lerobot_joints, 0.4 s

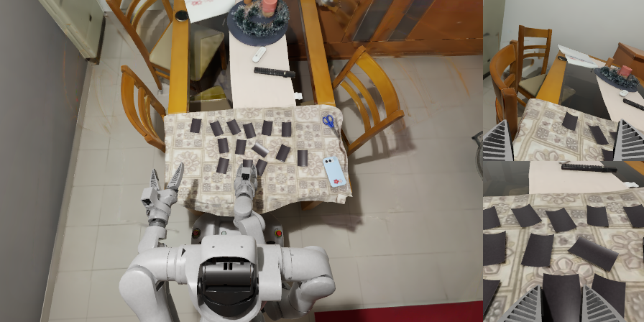R joints -84 7 -32 -134 -3 -52 -34, 422 -53 46, 76 -6 -64, -7 -100 2, 44. L joints 121 -18 -12 -167 -20 29 -12, 355 272 234, 94 1 -34, 12 -94 32, 119. Camera 23 -36 1333, 31 1 -95, 0 -100 -1
{"right_j1.pos": -84.0, "right_j2.pos": 7.4, "right_j3.pos": -32.3, "right_j4.pos": -134.0, "right_j5.pos": -2.8, "right_j6.pos": -52.3, "right_j7.pos": -34.3, "right_grip.pos": 37, "left_j1.pos": 121.1, "left_j2.pos": -17.9, "left_j3.pos": -12.2, "left_j4.pos": -166.8, "left_j5.pos": -19.9, "left_j6.pos": 29.0, "left_j7.pos": -12.0, "left_grip.pos": 99}

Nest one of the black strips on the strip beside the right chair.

{"right_j1.pos": -82.4, "right_j2.pos": 7.7, "right_j3.pos": -32.7, "right_j4.pos": -132.4, "right_j5.pos": 1.9, "right_j6.pos": -50.9, "right_j7.pos": -42.1, "right_grip.pos": 29, "left_j1.pos": 121.1, "left_j2.pos": -17.9, "left_j3.pos": -12.2, "left_j4.pos": -166.8, "left_j5.pos": -19.9, "left_j6.pos": 29.0, "left_j7.pos": -12.0, "left_grip.pos": 99}
